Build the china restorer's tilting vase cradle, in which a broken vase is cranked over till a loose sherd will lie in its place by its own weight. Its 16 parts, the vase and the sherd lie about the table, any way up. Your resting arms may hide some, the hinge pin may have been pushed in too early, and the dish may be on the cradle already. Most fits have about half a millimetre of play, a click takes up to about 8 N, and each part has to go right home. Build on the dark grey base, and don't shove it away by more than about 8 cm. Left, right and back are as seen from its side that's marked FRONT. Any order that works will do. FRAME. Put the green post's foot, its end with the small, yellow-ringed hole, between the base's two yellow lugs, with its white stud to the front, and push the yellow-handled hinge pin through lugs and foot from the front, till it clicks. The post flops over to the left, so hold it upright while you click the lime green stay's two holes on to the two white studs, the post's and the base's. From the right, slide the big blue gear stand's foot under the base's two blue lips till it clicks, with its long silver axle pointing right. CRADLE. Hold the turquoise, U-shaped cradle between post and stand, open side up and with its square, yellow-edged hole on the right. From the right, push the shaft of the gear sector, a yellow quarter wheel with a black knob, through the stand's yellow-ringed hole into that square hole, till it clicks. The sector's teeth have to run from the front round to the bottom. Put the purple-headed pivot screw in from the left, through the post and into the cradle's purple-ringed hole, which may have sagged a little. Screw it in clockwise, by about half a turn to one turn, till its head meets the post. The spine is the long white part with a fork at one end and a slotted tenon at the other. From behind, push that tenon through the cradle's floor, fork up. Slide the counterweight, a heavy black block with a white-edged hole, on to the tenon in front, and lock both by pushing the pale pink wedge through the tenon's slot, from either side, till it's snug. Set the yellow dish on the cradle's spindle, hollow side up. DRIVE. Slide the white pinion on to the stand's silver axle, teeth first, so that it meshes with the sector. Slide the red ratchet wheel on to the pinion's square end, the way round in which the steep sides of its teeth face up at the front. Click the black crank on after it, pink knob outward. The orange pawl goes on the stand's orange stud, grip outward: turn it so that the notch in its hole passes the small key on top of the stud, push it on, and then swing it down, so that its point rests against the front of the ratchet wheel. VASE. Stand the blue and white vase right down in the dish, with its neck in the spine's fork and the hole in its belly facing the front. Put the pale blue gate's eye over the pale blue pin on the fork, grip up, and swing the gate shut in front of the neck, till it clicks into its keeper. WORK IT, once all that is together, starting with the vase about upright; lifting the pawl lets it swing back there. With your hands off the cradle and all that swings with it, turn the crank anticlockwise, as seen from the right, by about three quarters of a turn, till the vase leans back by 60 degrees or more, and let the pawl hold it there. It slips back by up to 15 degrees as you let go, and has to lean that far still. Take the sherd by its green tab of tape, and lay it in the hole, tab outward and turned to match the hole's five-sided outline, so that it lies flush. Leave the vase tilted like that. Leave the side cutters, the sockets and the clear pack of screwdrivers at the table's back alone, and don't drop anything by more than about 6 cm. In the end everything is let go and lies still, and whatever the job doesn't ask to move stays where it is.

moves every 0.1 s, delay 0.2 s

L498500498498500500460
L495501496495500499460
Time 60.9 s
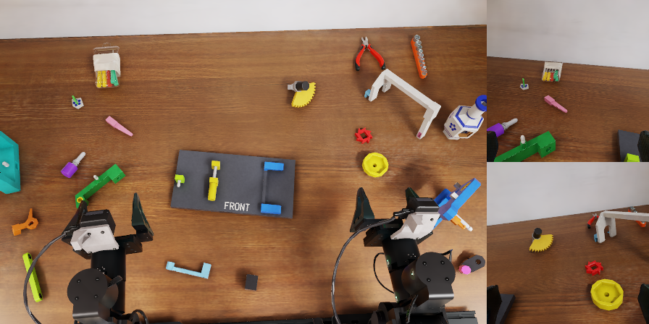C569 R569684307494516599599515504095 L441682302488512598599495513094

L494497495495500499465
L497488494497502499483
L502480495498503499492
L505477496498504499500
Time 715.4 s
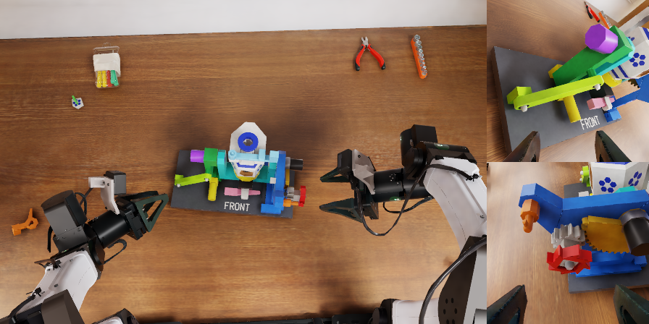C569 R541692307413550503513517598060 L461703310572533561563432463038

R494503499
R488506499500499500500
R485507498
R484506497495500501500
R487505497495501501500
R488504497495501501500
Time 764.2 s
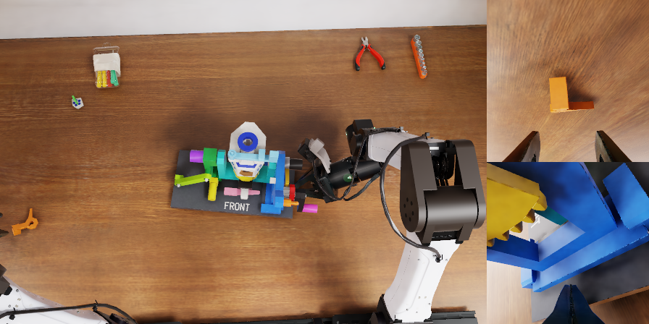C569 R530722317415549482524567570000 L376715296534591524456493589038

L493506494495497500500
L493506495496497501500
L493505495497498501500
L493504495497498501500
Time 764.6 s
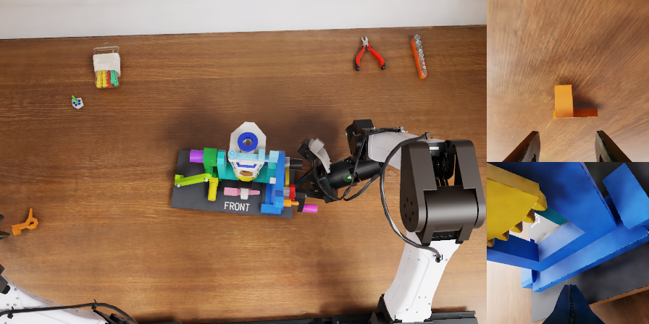C569 R530722317415549482524567570000 L376716295535591523453495588038

L494504496497498501500
L496503498
L498501499
hold
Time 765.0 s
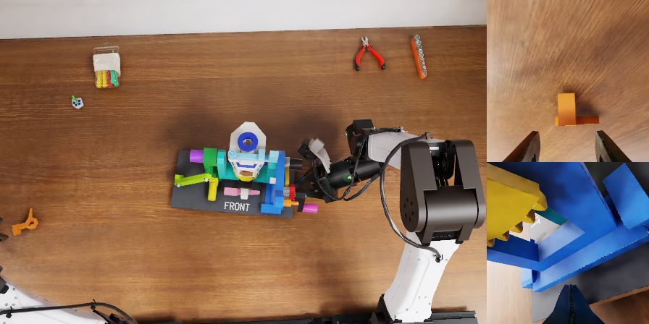C569 R530722317415549482524567570000 L375717294534592521452497588038

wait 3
L503505503500501499500
L505511505
L507514506
L510515504
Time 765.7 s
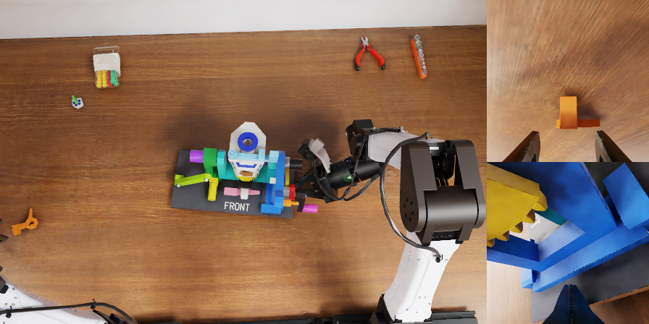C569 R530722317415549482524567570000 L375718294533592521451498587038

L515516502498501496500
L518517500498501495500
L516514499498501496500
L516512499498501496500
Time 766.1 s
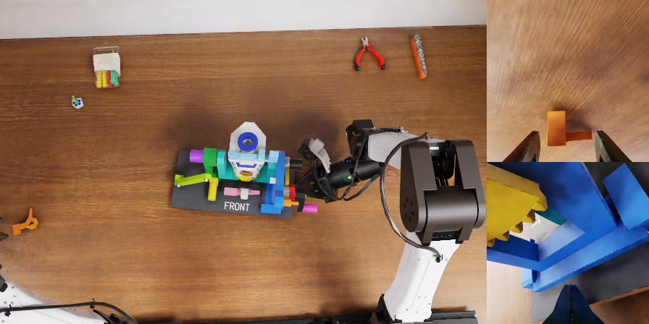C569 R530722317415549482524567570000 L373721296531593522451496587038

L515512500498502496500
L516513500498502496500
L516514500498502496500
L516513499498501497500
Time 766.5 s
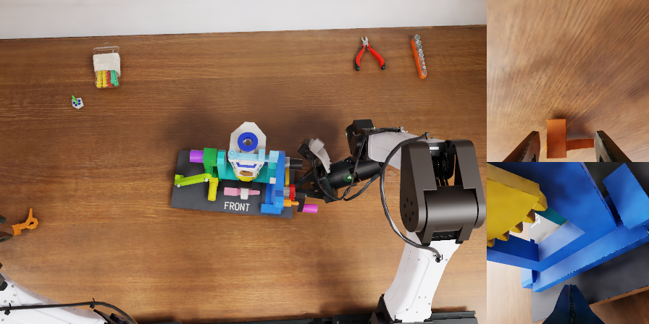C569 R530722317415549482524567570000 L374723296532592521451497587038

L516512499499501497500
L515509498498501496500
L514506498499501496500
L513505499499501497500
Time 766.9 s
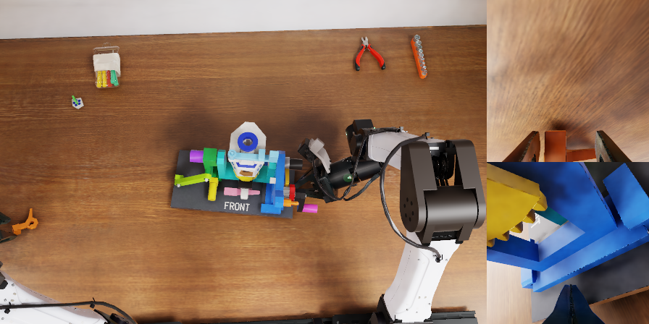C569 R530722317415549482524567570000 L375725296532592521451497587038

L513505499499501497500
L513505498498501497500
L510503499
L505501500
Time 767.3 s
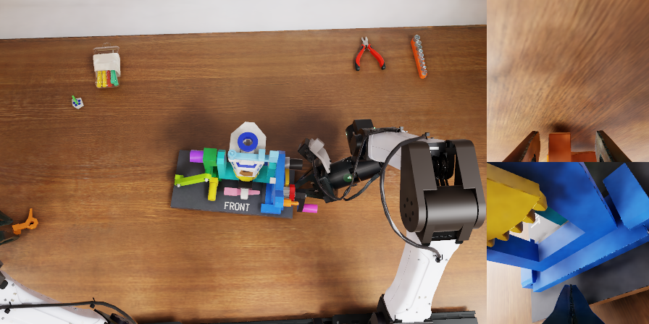C569 R530722317415549482524567570000 L376726296533592520451498587038

L503500500
hold
hold
hold
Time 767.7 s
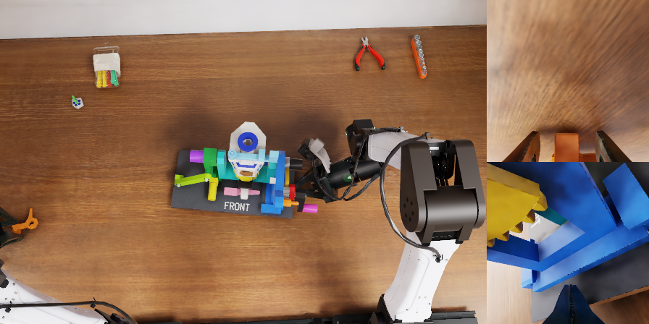C569 R530722317415549482524567570000 L378727296534592519452500588038

L501500500500500500462
L501500500500500500462
L500499500500500500487
L499499499500500500488
L499499499500500500488
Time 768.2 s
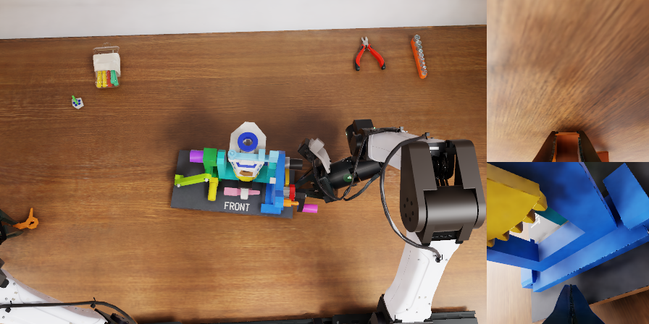C569 R530722317415549482524567570000 L379727296535592520451499587013

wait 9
L500482504501503501490
L500465507502505502490
L502454519504511506490
L501449533509518512490
L507450539511523513490
L512453538511524512490
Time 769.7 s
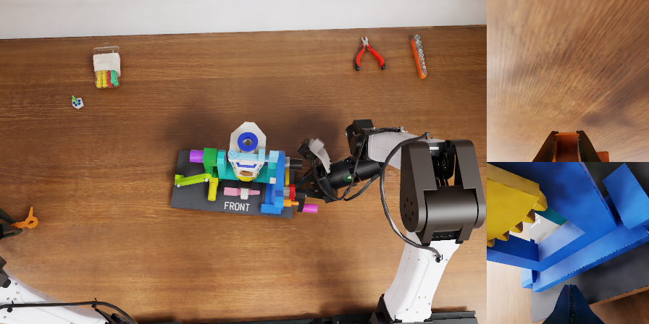C569 R530722317415549482524567570000 L381721297537591516456502590013

L515457535510524511490
L517457534510524511490
L518456533511525511490
L520456532512525511490
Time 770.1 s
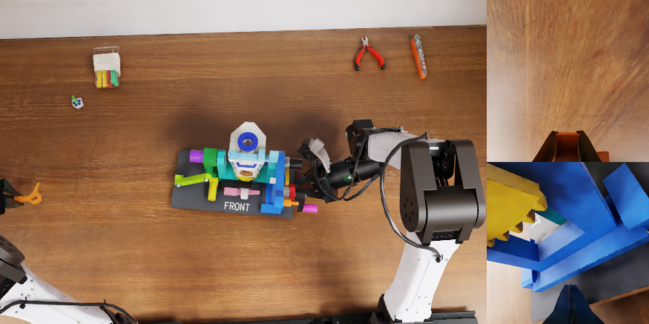C569 R530722317415549482524567570000 L386709309532593516480491598013

L522457530512525511490
L524458529511525511490
L526459528511525511490
L527460527512525510490
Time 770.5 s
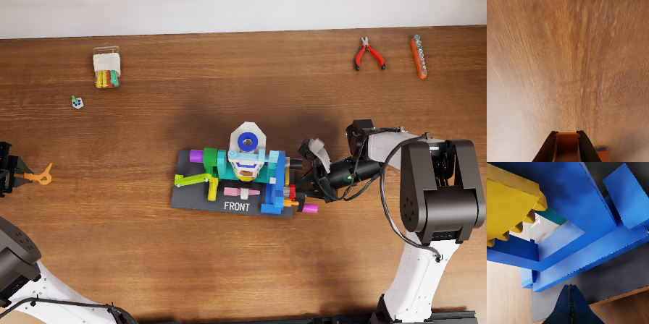C569 R530722317415549482524567570000 L394700319529595516506482598013

L529462525512525510490
L530462524512525510490
L520469516509518507490
L521469515509518507490
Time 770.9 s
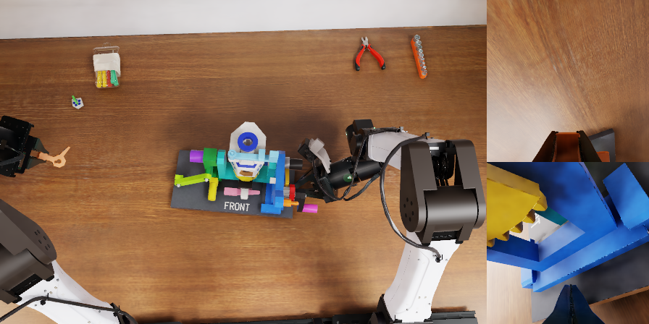C569 R530722317415549482524567570000 L404692328525595517533476591013

L524469517510520507490
L519472513509516506490
L525470515511518506490
L528468514511520507490
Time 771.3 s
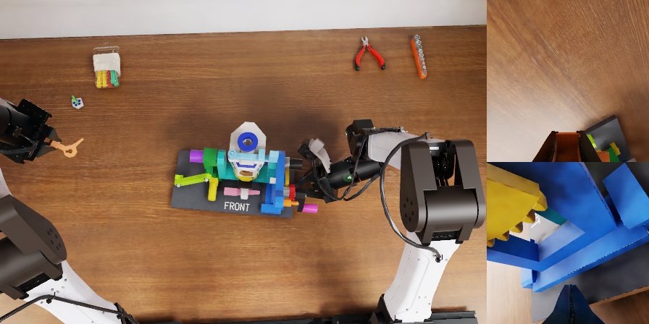C569 R530722317415549482524567570000 L411687332523596517551474582013

L522471512510516506490
L526469512511518506490
L529468512511519506490
L522471510509515505490
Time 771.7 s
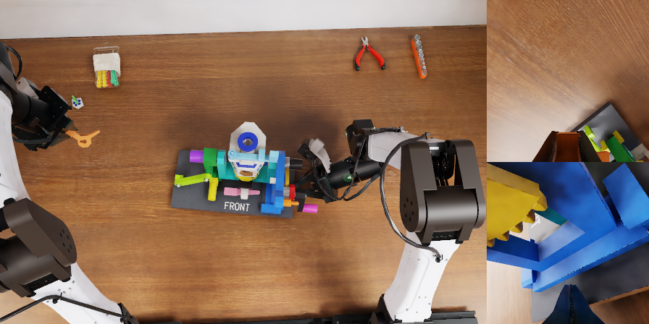C569 R530722317415549482524567570000 L419682337521596519565472570013

L527470510510518505490
L530469510511520506490
L524472507510516505490
L529470507511518505490
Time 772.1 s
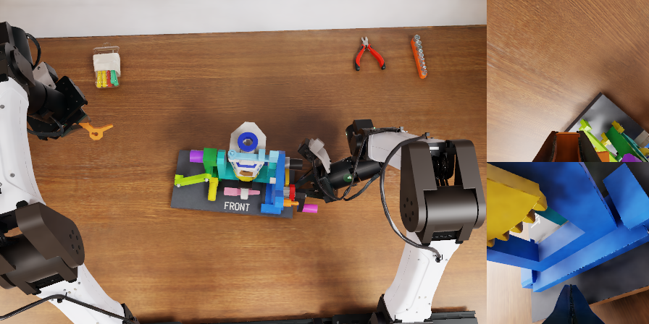C569 R530722317415549482524567570000 L427678340521596520577471557013

L532468507512520505490
L525471505511516504490
L529470504511518504490
L532469504512519505490
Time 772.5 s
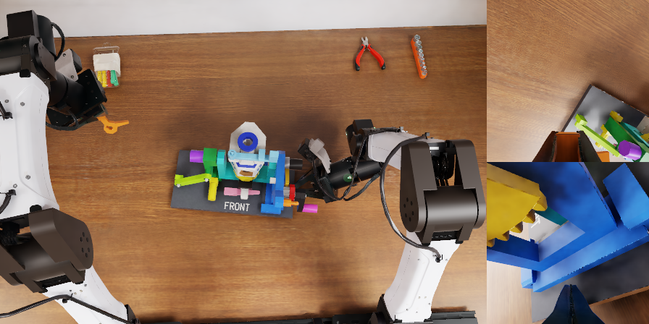C569 R530722317415549482524567570000 L437674342520595522587472540013

L526472504510516504490
L530471503511518504490
L532469502512519504490
L526473501511516503490
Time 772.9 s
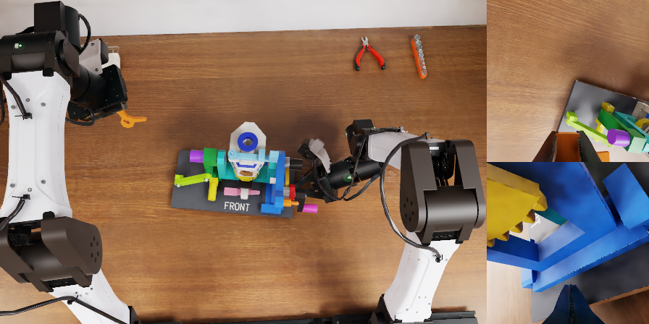C569 R530722317415549482524567570000 L446670344521595525594473522013

L531471500512518503490
L534468500513519504490
L527471500512516503490
L531470499513518503490
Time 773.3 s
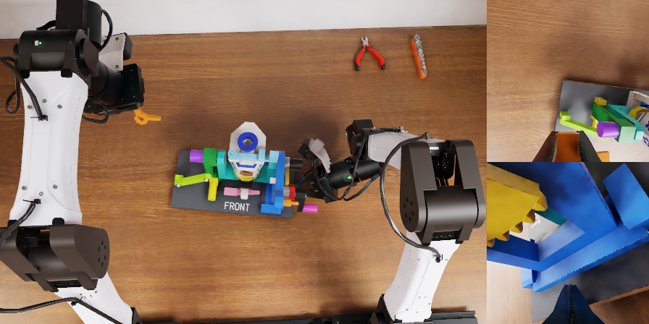C569 R530722317415549482524567570000 L455667345522594526597476505013

L533470498513519503490
L526472499512516503490
L531471498513518502490
L534471497514519503490
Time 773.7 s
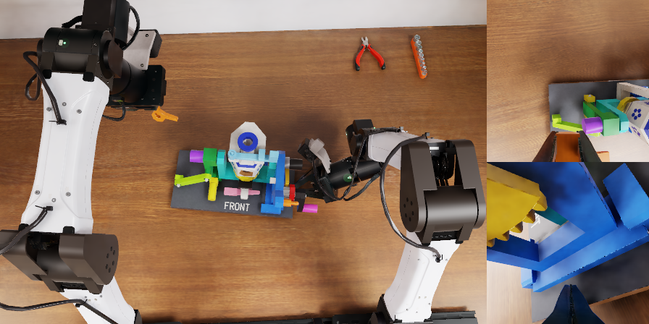C569 R530722317415549482524567570000 L465664344524593528597480486013

L528473497513516502490
L532472495514518501490
L533471494515519502490
L526475494512515501490
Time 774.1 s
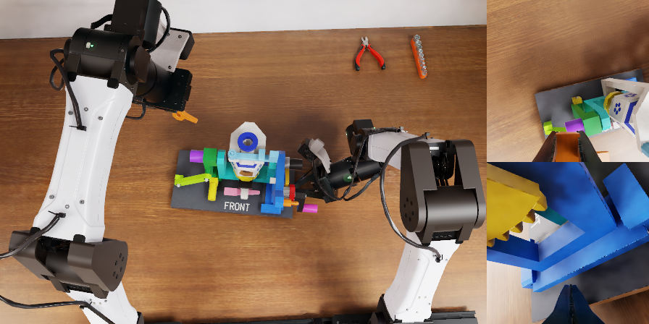C569 R530722317415549482524567570000 L475661343526592530593484468013

L531477491512518501490
L534477492513519502490
L528480492511516501490
L531481489512518501490
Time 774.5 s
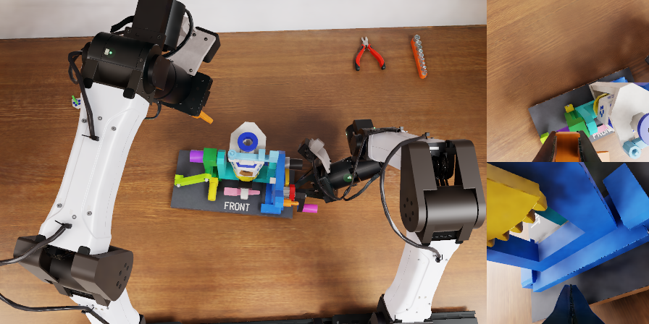C569 R530722317415549482524567570000 L485657342529590534587490452013

L533480488513519501490
L526484488510515501490
L530489485510517502490
L532492485511519502490
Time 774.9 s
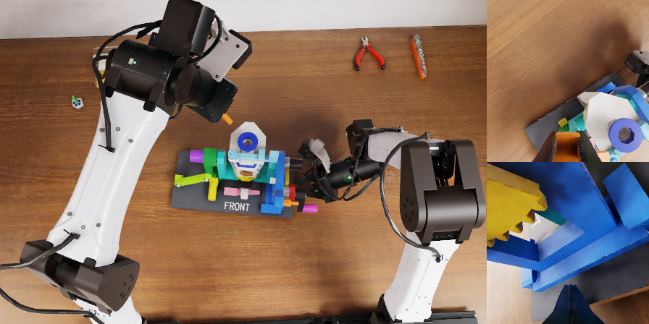C569 R530722317415549482524567570000 L496654340534586537577497437013

L526493485508516502490
L526493483508516501490
L525493485509515501490
L526494483510516501490
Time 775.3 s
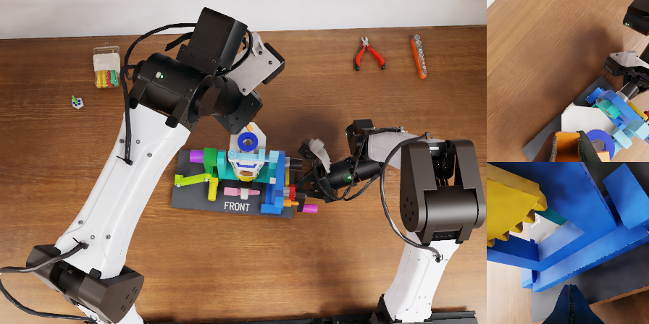C569 R530722317415549482524567570000 L505654337538584538566504425013

L517493486507512500490
L513494488506510500490
L512494490506508500490
L514495488506509500490
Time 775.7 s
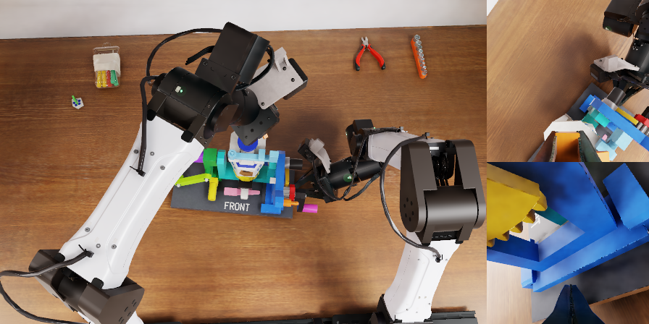C569 R530722317415549482524567570000 L513654334542582538555510417013

L512495488505508500490
L509494490505507499490
L509493491505506499490
L508493491505506499490
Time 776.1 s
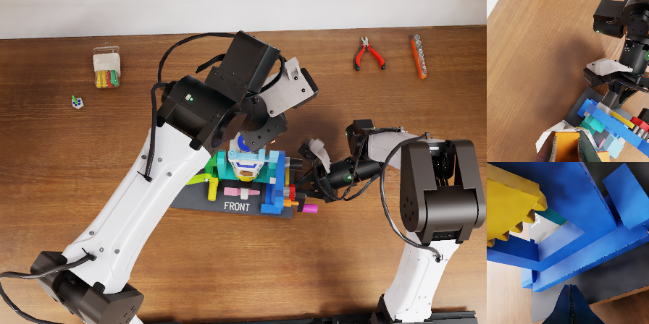C569 R530722317415549482524567570000 L517655332544582538549514414013

L509493491505506499490
L507493491504506499490
L505493492503505499490
L503492494503504499490
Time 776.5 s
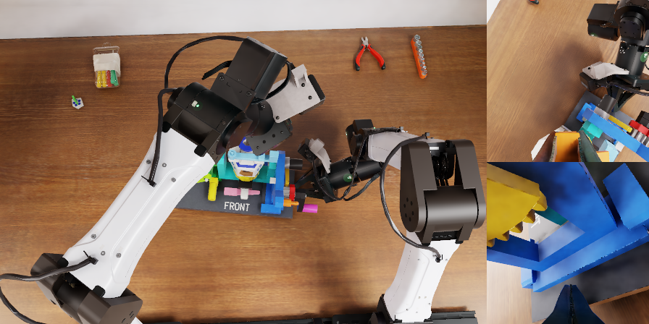C569 R530722317415549482524567570000 L519656330545581539546516413013

L502492495503503499490
L502491495502502498490
L502491495502502498490
L502491495502502498490
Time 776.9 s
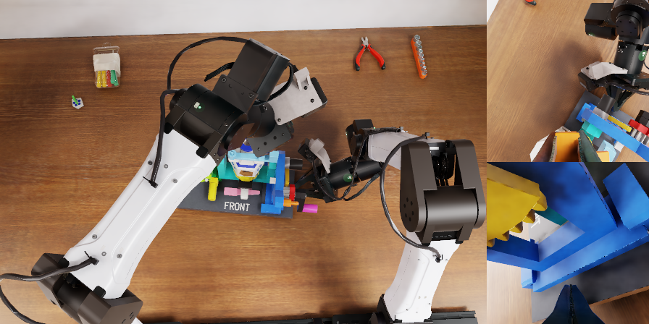C569 R530722317415549482524567570000 L520656330545581538544517412013

L502492495502502498490
L502495496
L502499498
L502501499
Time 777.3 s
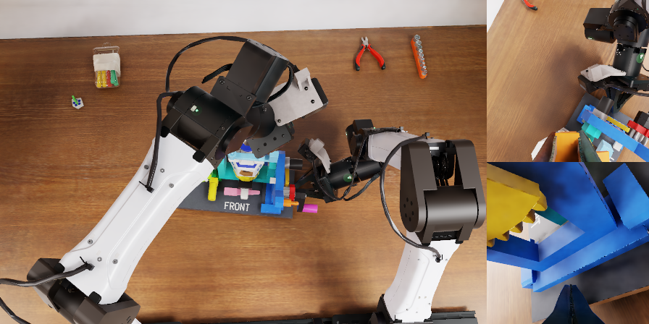C569 R530722317415549482524567570000 L520654329546579540543519412013

L501502500
L501502500
L501502500
hold
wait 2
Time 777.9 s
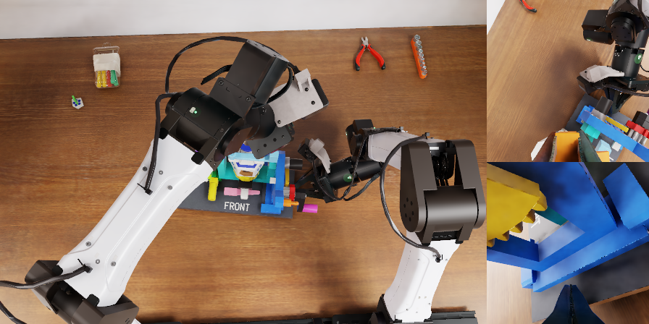C569 R530722317415549482524567570000 L520654329547579539543519412013

L512508493503506501490
L523514485506511501490
L524515481506513502490
L521515478507513502490
